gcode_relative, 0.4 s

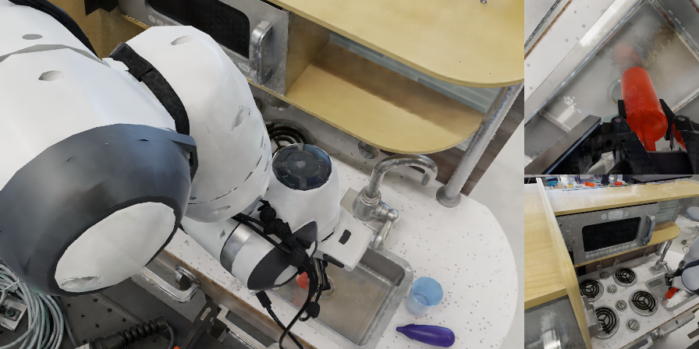R 553 -166 17, 7 -6 -100, 68 74 1, 33. Camera 222 -305 911, 41 30 -86, 59 -81 0

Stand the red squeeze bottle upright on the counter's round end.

G91 G1 X14.8 Y-22.9 Z62.2 A0.3 B0.1 C5.9 S0.0
